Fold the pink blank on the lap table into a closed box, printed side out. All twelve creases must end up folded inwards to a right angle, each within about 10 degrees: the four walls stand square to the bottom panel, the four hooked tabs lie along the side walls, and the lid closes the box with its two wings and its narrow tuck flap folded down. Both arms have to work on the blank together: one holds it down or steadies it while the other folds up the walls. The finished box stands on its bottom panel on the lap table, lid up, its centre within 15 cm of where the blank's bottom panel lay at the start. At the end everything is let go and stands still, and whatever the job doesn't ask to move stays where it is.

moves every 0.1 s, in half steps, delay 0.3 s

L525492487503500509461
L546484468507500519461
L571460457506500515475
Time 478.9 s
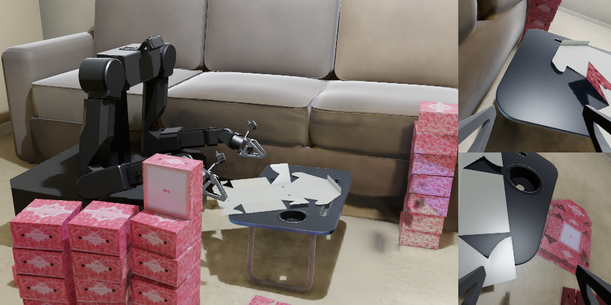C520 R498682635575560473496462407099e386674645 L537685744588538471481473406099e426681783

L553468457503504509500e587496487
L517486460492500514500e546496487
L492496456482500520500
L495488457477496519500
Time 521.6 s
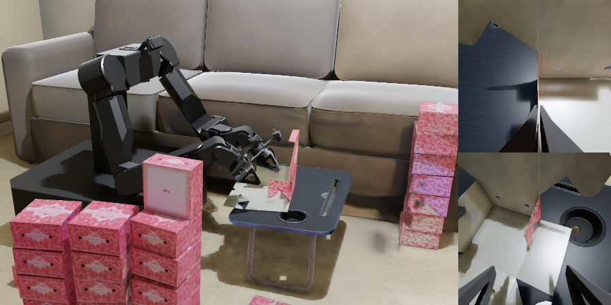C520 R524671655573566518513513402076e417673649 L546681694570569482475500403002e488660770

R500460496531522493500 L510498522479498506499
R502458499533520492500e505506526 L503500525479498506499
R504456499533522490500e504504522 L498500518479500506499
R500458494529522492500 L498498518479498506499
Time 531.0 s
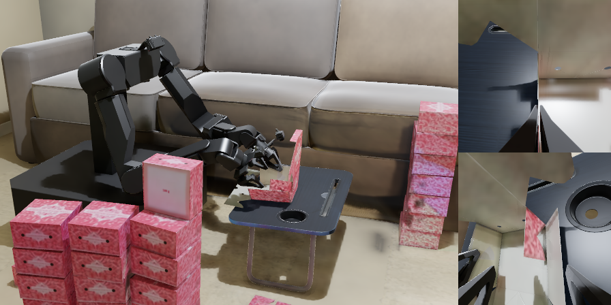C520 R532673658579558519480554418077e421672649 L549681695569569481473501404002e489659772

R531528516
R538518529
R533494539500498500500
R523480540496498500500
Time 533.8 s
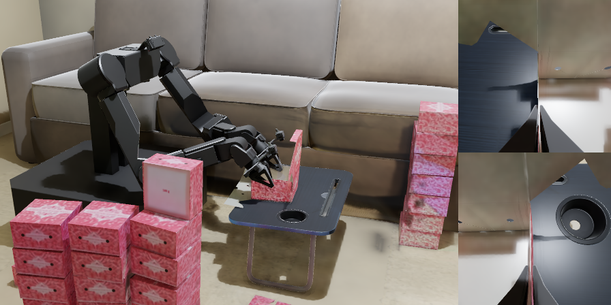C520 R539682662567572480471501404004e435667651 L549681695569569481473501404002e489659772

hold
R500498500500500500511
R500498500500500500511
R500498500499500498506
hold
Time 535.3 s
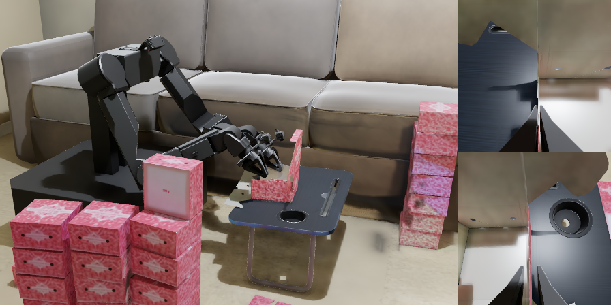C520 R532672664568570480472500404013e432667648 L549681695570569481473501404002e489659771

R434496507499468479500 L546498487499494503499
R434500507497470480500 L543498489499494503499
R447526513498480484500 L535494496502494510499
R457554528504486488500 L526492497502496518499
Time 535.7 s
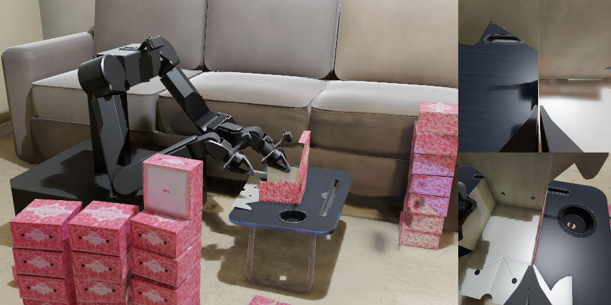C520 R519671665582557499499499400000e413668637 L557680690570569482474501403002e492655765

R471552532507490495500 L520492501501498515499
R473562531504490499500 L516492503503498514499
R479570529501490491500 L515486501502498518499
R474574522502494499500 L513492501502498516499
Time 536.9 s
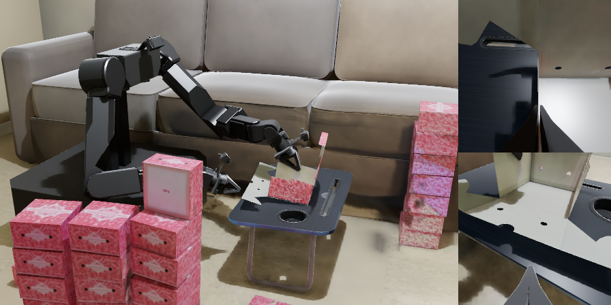C520 R511691672589543513517496401000e397670636 L564678689557581487476502403002e499646759

R537478508506502500500
R525450504
R518444504 L497500499498500494499
R517448511504500494500 L494502500497500491499
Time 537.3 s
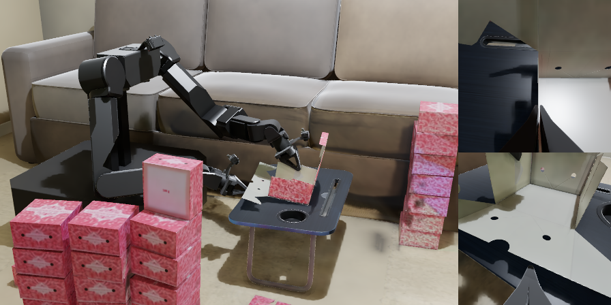C520 R519692673589544514518496402000e404670638 L564678689557581487476501403002e499646759

R520462508505500496500 L489506500495502487499
R525464506504500494500 L484510502496502484499
R531468503504500494500 L484510502497500486499
R536474504505500496500 L485508499495502487499
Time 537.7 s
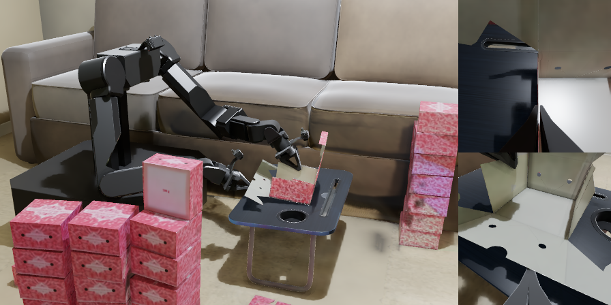C520 R521687672588545513517496402000e407670637 L564678689561578485476501403002e498648760

R536480506506500498500 L487506499498502488499
R534488505 L487504500499502492499
R525494506 L491502499498502494499
R522496507 L491502499
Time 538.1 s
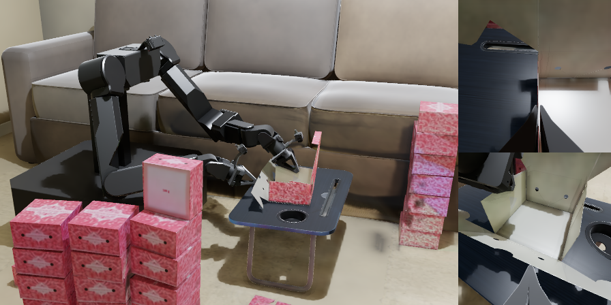C520 R526682671589543514518495402000e410669636 L563680688567572484476500403002e495652761

R520494508 L491500499
R522492507 L494500500
R520492508 L494500500e505498507
R520492508 L494500500e505496507
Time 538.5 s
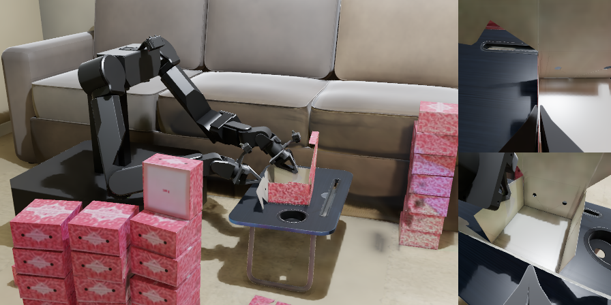C520 R530681670589543514517495402000e414668636 L562680688569570483476500403002e494653761

R521494510
R516496509
R510496511
R507498512
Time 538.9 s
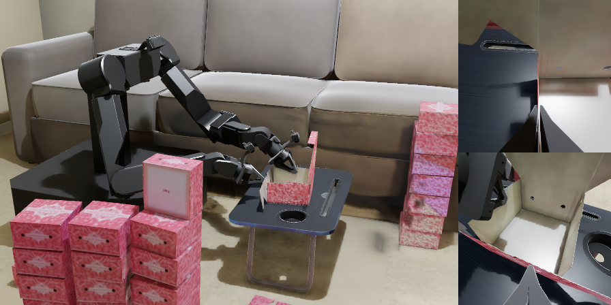C520 R532680669589543514517495402000e416667636 L561680689569570483476499403002e494653762

R509496512
R507498512
R509496512
R505498509
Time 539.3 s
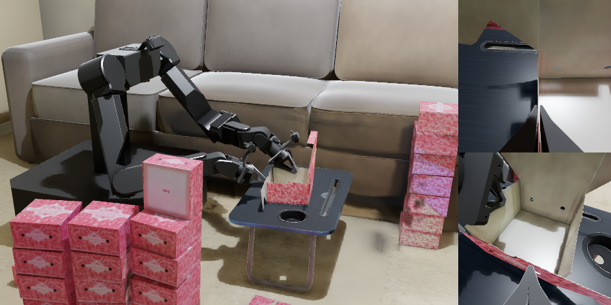C520 R532680669589543514517495402000e417667636 L561680688569570482476500403002e494653762

R503498503
hold
hold
R479492506500502500515
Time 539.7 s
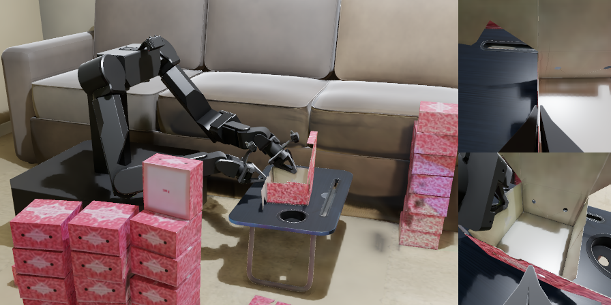C520 R533679671589542515517497402000e417667637 L561680689569570482476500403002e494653762

R455486510500500500515
R456482503511504502540
R463496486522510509540
R479500465526514512540
R484496468526514512533
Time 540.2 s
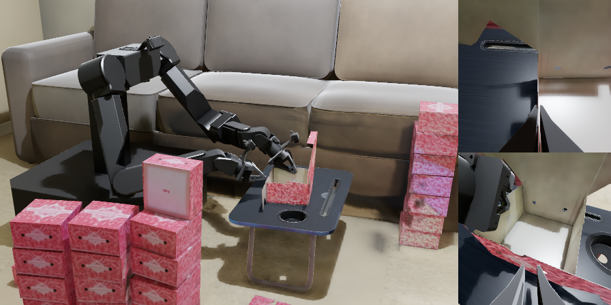C520 R530677672589543515516502401026e416668638 L561680689569570482476500403002e494653762

R485498469526514512520
R485498476528512511507
R484500480528512513500
R485498478526514514500
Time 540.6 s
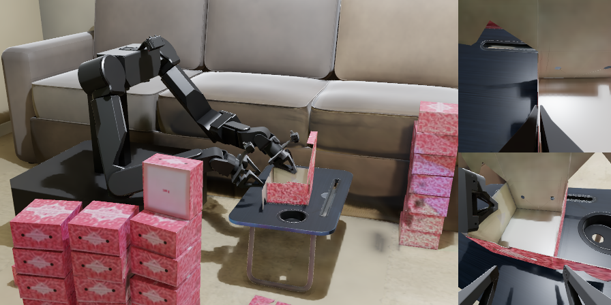C520 R528677665586548514505519402073e413669638 L561680689569570482476500403002e494653762

R488496479528514511500
R489494481527512509500
R494494477526512512500
R499492473526514512500
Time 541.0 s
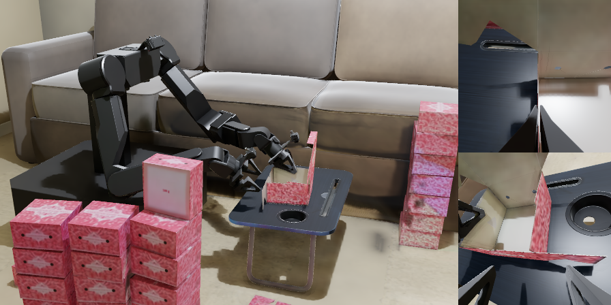C520 R527677659583554516492539408077e413670640 L561680689569570482476500403002e494653762

R532490476515508505500
R561486480
R548498485e542488504
R541510496
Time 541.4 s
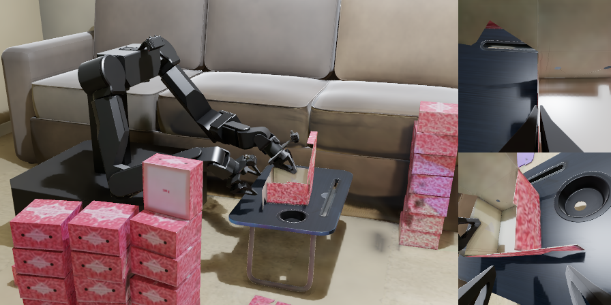C520 R526677654579558520481554418077e414671642 L561680689569570482476500403002e494653762

R548514504
R558514513495502504500
R560506523486500503500
R548512538477498508500
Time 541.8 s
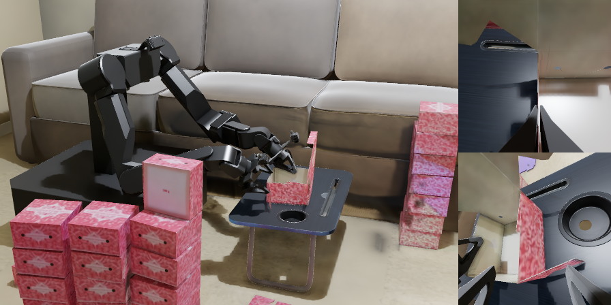C520 R538676651580557520480556419077e425668643 L561680689569570482476500403002e494653762

R537516537468500512500
R521510528479498508500
R517510528479496506493
R516514515469500509493
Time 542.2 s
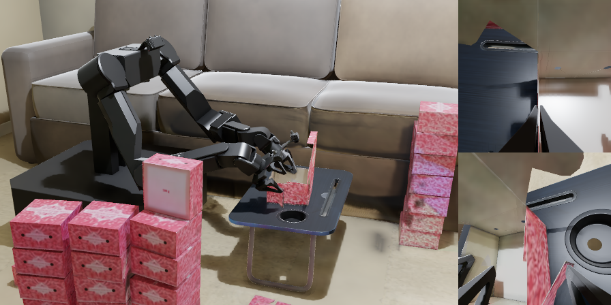C520 R548676655578563509477541412077e435664645 L561680689569570482476500403002e494653762

R515512522479498508500
R510504522479498501486
R505510507468502499492
R499512503471502496485
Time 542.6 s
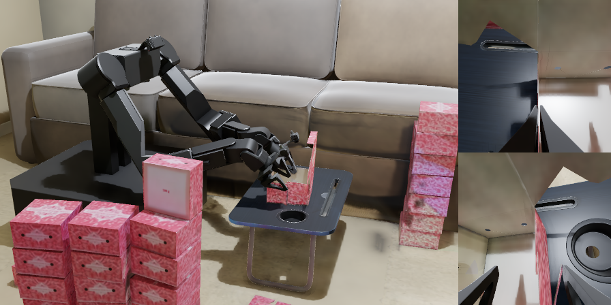C520 R551677658575566500476528407070e440661646 L561680689569570482476500403002e494653762

R497508503476500494485
R492508496480500492485
R487510494483500495485
R484514491489500500485
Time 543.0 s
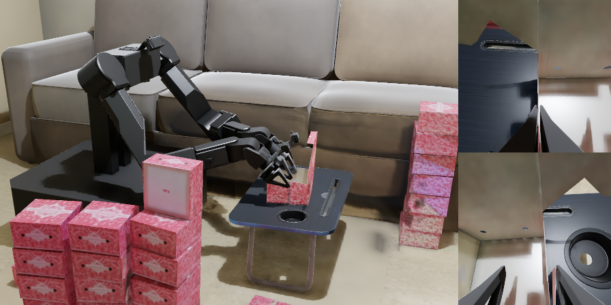C520 R553677658577562484474508404044e443660648 L561680689569570482476500403002e494653762

R482520492492498503485
R480520482492500503485
R481520477492500503487
R482520479495500504490
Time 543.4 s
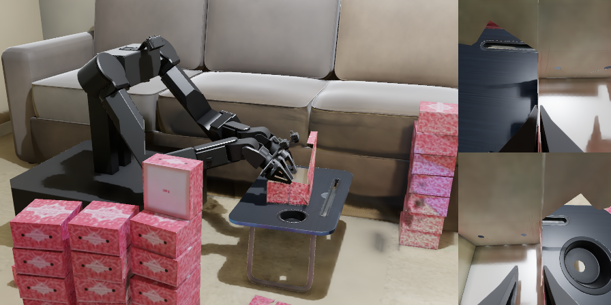C520 R554676659579558481474503403024e443660648 L561680689569570482476500403002e494653762

R482518485497500503493
R483518489
R485516493
R485516495
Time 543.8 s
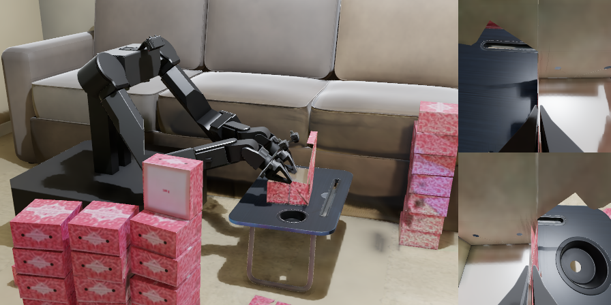C520 R553676656579558479474501403003e442660646 L561680689569570483476500403002e494653762

R486516497
R489516498
R491516499
R494514500
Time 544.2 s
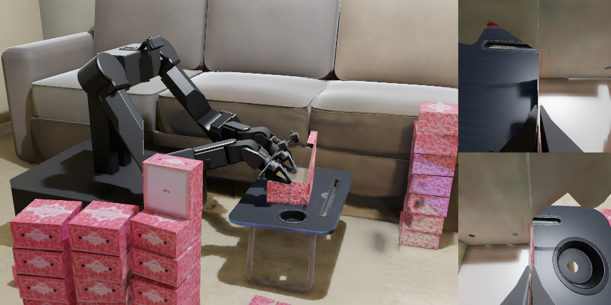C520 R553676656579557479474501403002e442660646 L561680689569570483476500403002e494653762

R494512502
R495510504
R497508503
R497508503
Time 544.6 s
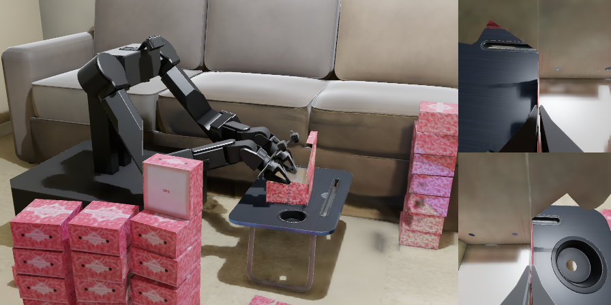C520 R552676655580557479474500403002e441661645 L561680689569570483476500403002e494653762

R497508503
R498508505
R498508505
R497508503
R498508505
R497508503
R497508503
R497508503 L500500500500500500515
R497508503 L500500500500500500515
R497508503 L502500499500500500511
R499508498
R499506498
R499506498
R499506498 L474476505
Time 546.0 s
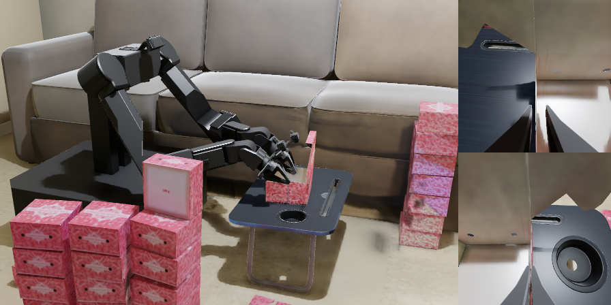C520 R552676656580557479475500403002e441661645 L561680689569570483476500403015e494653763

R500506500 L447452513
R499506498 L441446507484506497540
R499506498 L439474503471508502540
R499506498 L437500515467504510540
R499506498 L444496521467502510529
R499506498 L453488522466502506517
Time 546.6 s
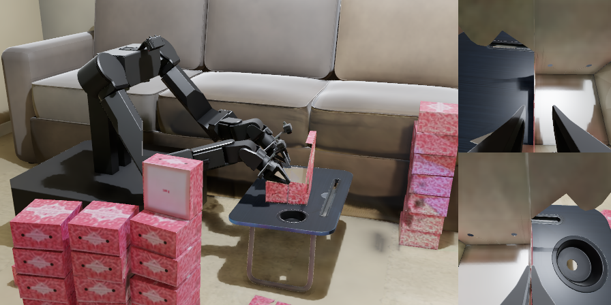C520 R552676656580557479475500403002e441661645 L551673690568569475474491404049e492655768

R499506498 L454488521466502506505
R499506498 L475504537467500508500
R499506498 L498514548467500508500
R499506498 L520520561471496508500
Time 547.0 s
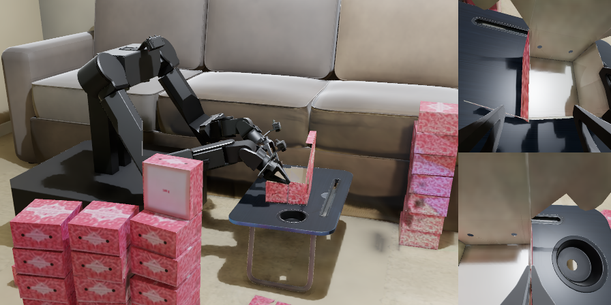C520 R552676656580557479475500403002e441661645 L542673692563567460474470408078e484663775

R499506498 L528522558471496508500
R499506498 L548514525484496504500
R499506498 L565516502499494503500
R499506498 L561512486e530486466
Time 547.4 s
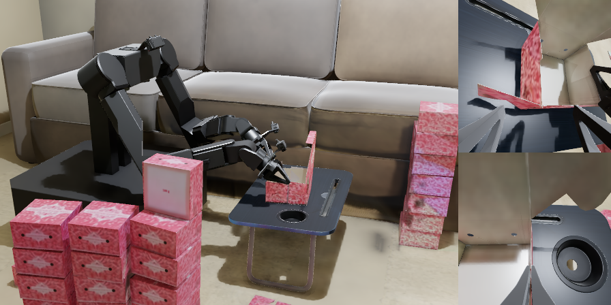C520 R552676656580557479475500403002e441661645 L542675699557557440474444422078e474669783

R499506498 L558498472506496498500
R500506500 L547502455512496498500
R499506498 L536506446524500495500
R499506498 L525504446533500492500
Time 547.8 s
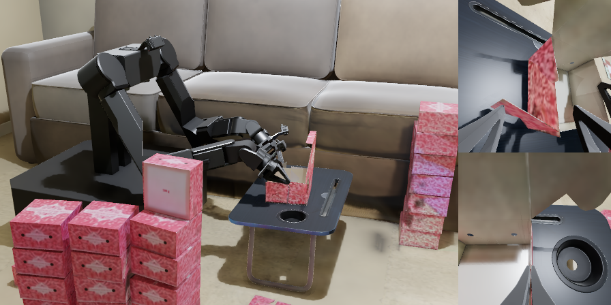C520 R552676656580557479475500403002e441661645 L551677700558557442476444421078e476668782

R500506500 L510506462522502496500
R500504500 L504508464521502494493
R499506498 L507512474530500493493
R499506498 L503504469524502495500
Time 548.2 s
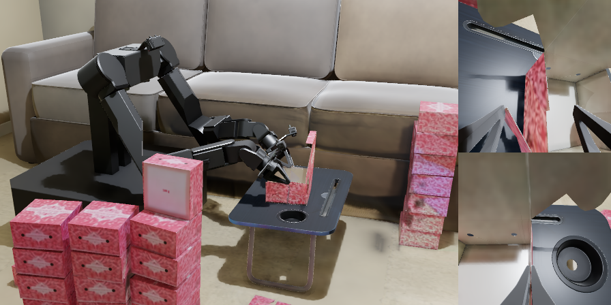C520 R552676656580557479475500403002e441661645 L558677690562563453475459412078e485663772

R499506498 L506498476523502492486
R500506500 L507506489529500492492
R499506498 L504510494528500494485
R499506498 L502502495523502492485
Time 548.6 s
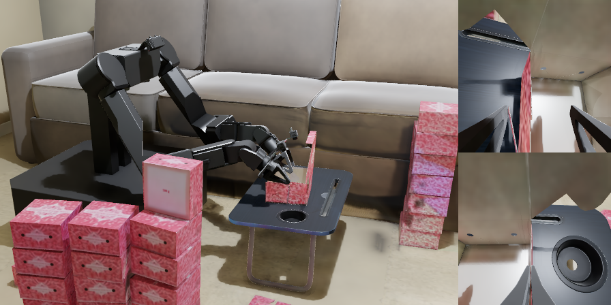C520 R552676656580557479475500403002e441661645 L559679687565567465474476406063e489659766

R499506498 L504500505519500493485
R499506498 L504502511516500496485
R499506498 L508496510509500497485
R500506500 L509494507507500495485
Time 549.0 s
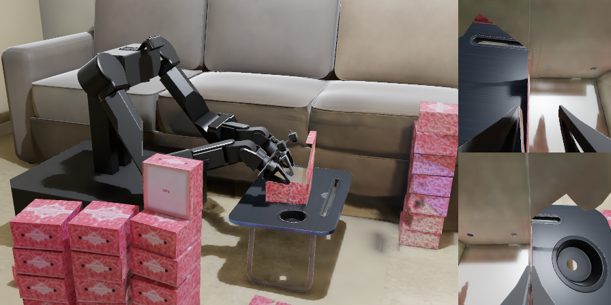C520 R552676656580557479475500403002e441661645 L559681687567570475474491404043e492656764

R499506498 L511494513507500495485
R499506498 L510494511505500496487
R499506498 L510494509503498497494
R499506498 L508492504
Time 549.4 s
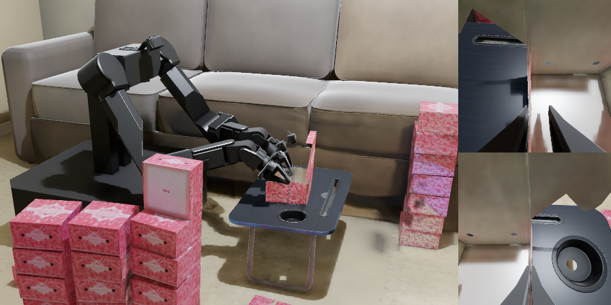C520 R552676656580557479475500403002e441661645 L558681687568570478473496404018e492655763

R499506498 L507492502
R499504498 L507492502
R500506500 L507492502
R499506498 L504494500
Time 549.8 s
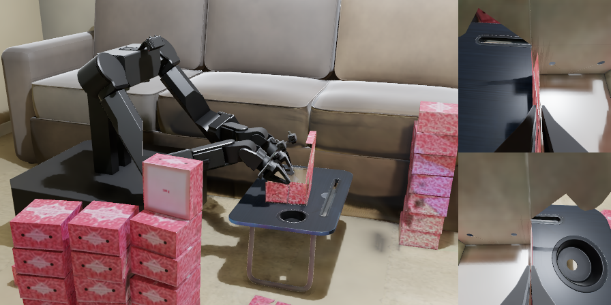C520 R552676656580557479475500403002e441661645 L558681688568571479474497404006e493655764

R499506498 L503498503
R499506498
R500506500
R500506500
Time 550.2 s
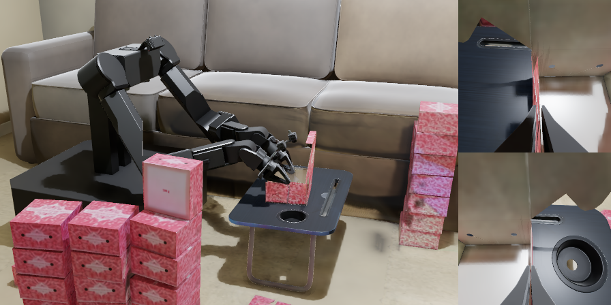C520 R552676656580557479475500403002e441661645 L559680688569570480474498404006e493654764

R499506498
R499506498
R500506500
R499506498 L501500502500500500510
R500506500 L500500500500500500510
R499504498 L500500500500500500506
R500506500
R500506500
R499506498
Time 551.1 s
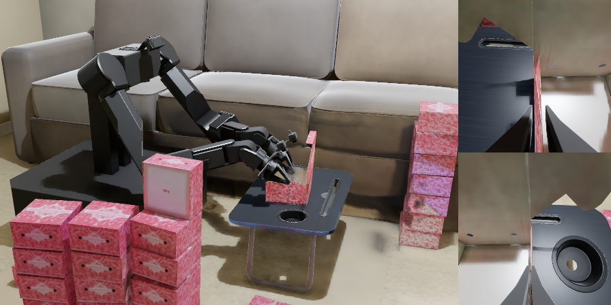C520 R552676656580557479475500403002e441661645 L559680689569570480474498403015e493654764

R499506498 L484484502
R499504498 L469470507
R499506498 L457452505497504497500
R499506498 L448446504495506498500
R499504498 L458438490493510486494
R500504500 L473428480488512474494
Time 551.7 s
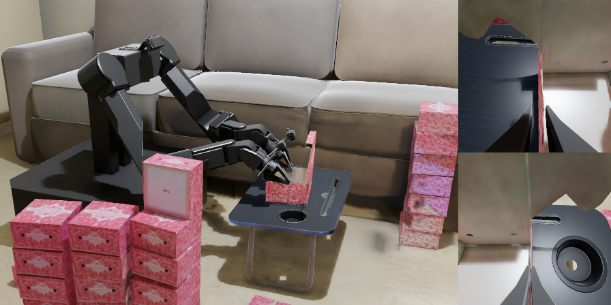C520 R552676656580557479475500403002e441661645 L556676692569571483476500403015e494654766

R500504500 L475430477488512474492
R500504500 L476428481488512474494
R500504500 L482432481488512474500
R500506500 L490432478490512474500
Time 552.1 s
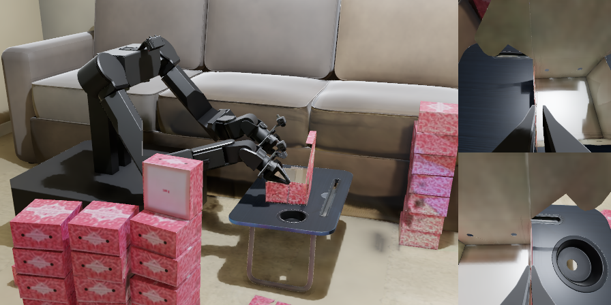C520 R552676656580557479475500403002e441661645 L551662690577559476471500404003e495653769

R499506498 L508438476488510474500
R500504500 L528434471487508471500e499500485
R500506500 L542438470486504473500e501498478
R500506500 L554444474485500476500
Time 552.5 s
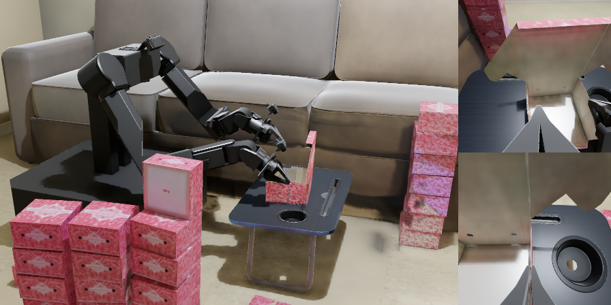C520 R552676656580557479475500403002e441661645 L551650686585541467464500407000e495653769

R499506498 L554450467485502478500
R500506500 L557448470487500475500
R500506500 L536476482491500488500
R500504500 L512498493
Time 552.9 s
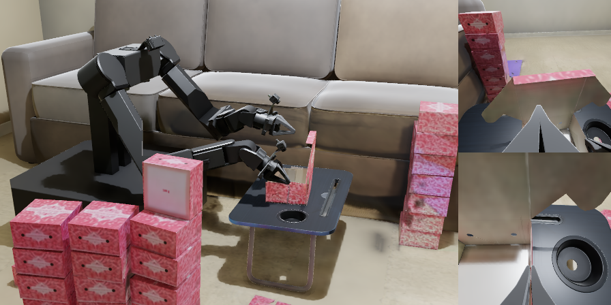C520 R552676656580557479475500403002e441661645 L559638681590520462461501408000e496651767

R500506500 L500506500
R499506498 L499504498
R499504498 L499504498
R499506498 L499504498
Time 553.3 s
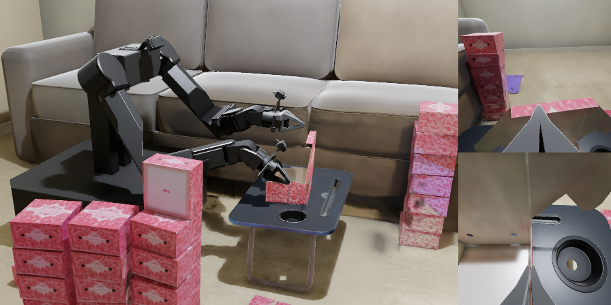C520 R552676656580557479475500403002e441661645 L565633679592510461461501408000e498649764

R499506498 L497504499
R500506500 L497504497
R499506498
R500506500
R499506498
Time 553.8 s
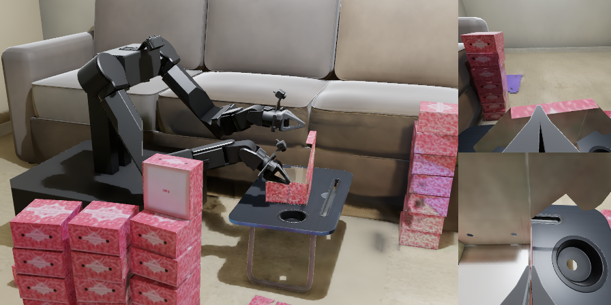C520 R552676656580557479475500403002e441661645 L565632679592510461461499408000e498649764

R500504500
R499506498
R499504498 L527502492501500504500
R499506498 L548502485
R500506500 L558496489504496500500
R500506500 L549486493
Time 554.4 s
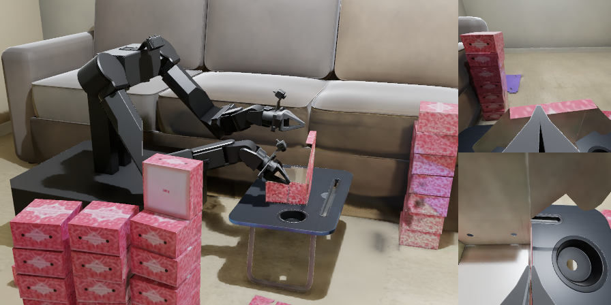C520 R552676656580557479475500403002e441661645 L566634677591512460460498409000e498648763

R500506500 L534498494
R500506500 L526510497
R500504500 L516508498
R500506500 L511504500
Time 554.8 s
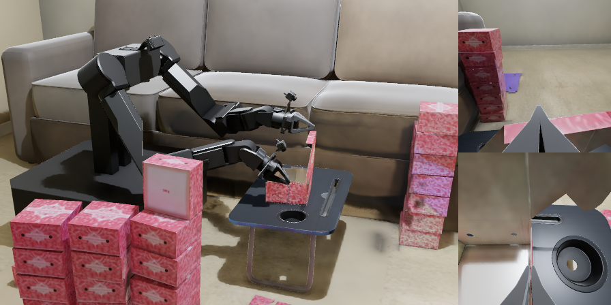C520 R552676656580557479475500403002e441661645 L574634675591513461461499408000e500646760

R500506500 L506500500
R499506498 L504500500
R499506498 L503506501
R500504500 L502510499
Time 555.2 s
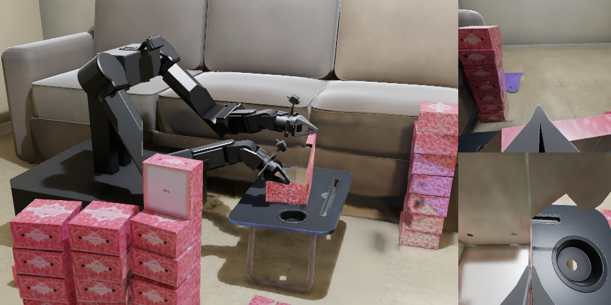C520 R552676656580557479475500403002e441661645 L576637675591513461461500408000e500645759

R499506498 L502508499
R499506498 L502510499
R499506498 L502514499
R499506498 L500514500
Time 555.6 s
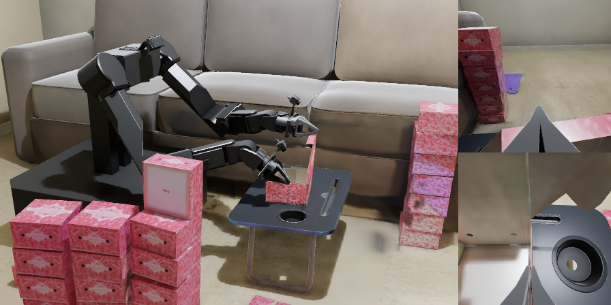C520 R552676656580557479475500403002e441661645 L577637675591512461461500408000e500645759

R499504498 L498512501
R500506500 L498510501
R499506498 L498510501
R500504500 L498512501
